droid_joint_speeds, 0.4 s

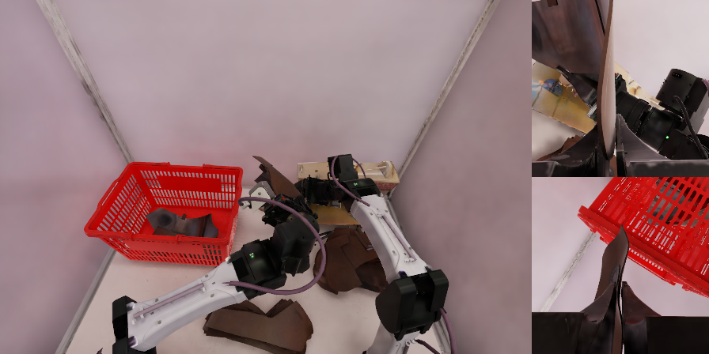R joints 10 103 105 -48 -29 109, 447 -112 297, 51 59 -63, -83 14 -54, 3. L joints -69 109 117 -13 -67 -55, 322 -107 413, 100 0 -6, 4 -64 77, 2. Camera -68 -22 878, 71 -2 -71, -3 -100 0

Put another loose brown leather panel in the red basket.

[0.00, -0.02, -0.04, 0.05, -0.01, 0.01, 0.76, 0.00, -0.01, -0.03, 0.01, 0.00, 0.01, 1.00]
